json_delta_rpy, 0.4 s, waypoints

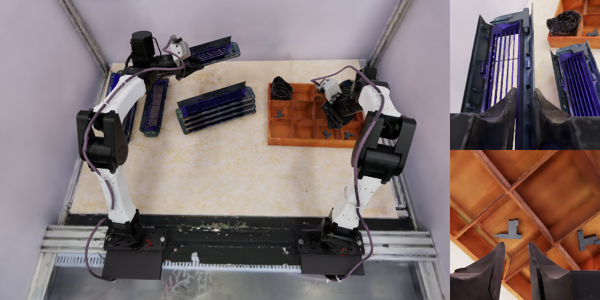R 402 -354 74, 33 37 -87, 73 -68 -1, 26. L 526 104 249, 35 -92 -17, -89 -27 -36, 18. Camera -184 -40 956, 48 6 -88, 3 -100 -6

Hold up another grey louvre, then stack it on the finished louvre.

{"right": {"position": {"x": -1.9, "y": 0.5, "z": 0.1}, "rotation": {"roll": -0.1, "pitch": 0.5, "yaw": -0.1}}, "left": {"position": {"x": 7.4, "y": 12.5, "z": -52.4}, "rotation": {"roll": 3.1, "pitch": 8.9, "yaw": 6.0}, "grip": 0.00}}
